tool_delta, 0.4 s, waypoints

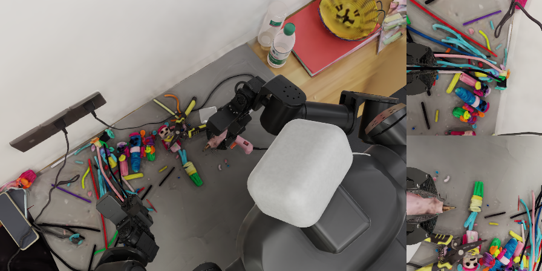R 34 1225 236, -36 87 -34, -68 0 73, 31. L -215 1214 64, -26 84 48, 77 -12 62, 4. Camera 1285, 0 98 20, 100 0 0

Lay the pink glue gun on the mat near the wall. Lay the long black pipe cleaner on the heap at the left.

R503500497499501501469 L500500494498499503496
